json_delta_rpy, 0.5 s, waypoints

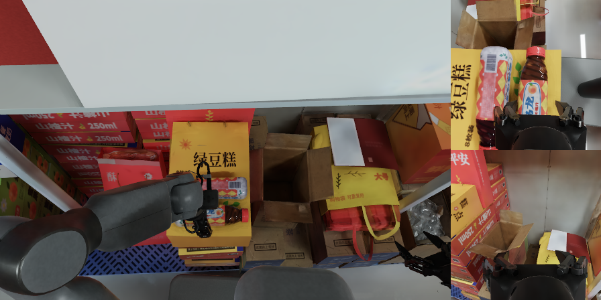R 294 -455 42, 76 31 -57, 36 -93 -3, 89. L 331 92 15, 13 -23 -96, -99 -11 -11, 77. Camera 33 57 1077, 43 0 -90, 4 -100 2

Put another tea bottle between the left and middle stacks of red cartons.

{"left": {"position": {"x": 0.5, "y": -0.2, "z": -0.7}, "rotation": {"roll": -0.1, "pitch": 0.4, "yaw": 0.4}, "grip": 0.40}}
